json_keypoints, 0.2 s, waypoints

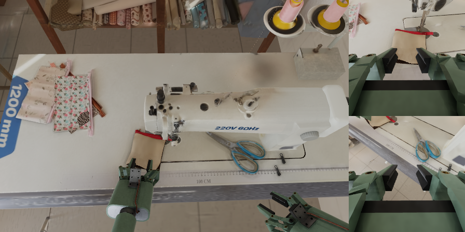R 623 -293 95, 53 37 -76, 57 -82 0, 38. L 762 46 39, 73 -12 -67, -16 -99 1, 38. Camera 586 -10 793, 40 -6 -92, -7 -100 4
{"right": {"points": [558.9, -336.7, 186.1, 606.0, -268.7, 94.5, 639.2, -316.3, 94.5]}, "left": {"points": [674.1, 60.5, 119.5, 757.2, 16.9, 39.2, 766.6, 74.1, 38.9]}}

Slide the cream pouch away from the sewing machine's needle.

{"right": {"points": [558.2, -336.5, 185.9, 605.3, -267.9, 94.4, 639.6, -317.5, 94.7]}, "left": {"points": [683.8, 57.6, 106.7, 766.2, 12.9, 26.0, 776.1, 71.6, 25.6]}}
